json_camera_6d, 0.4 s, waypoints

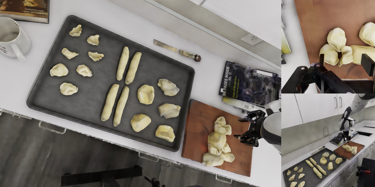R 410 146 765, -29 20 93, -41 85 -31, 69. Camera 724, 32 -20 -93
{"arm": {"position": [0.410, 0.146, 0.765], "rotation": [0.861, 0.480, 0.169, -0.415, 0.854, -0.313], "gripper": 0.069}}

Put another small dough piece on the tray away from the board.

{"arm": {"position": [0.434, 0.155, 0.771], "rotation": [0.855, 0.483, 0.191, -0.408, 0.852, -0.327], "gripper": 0.068}}
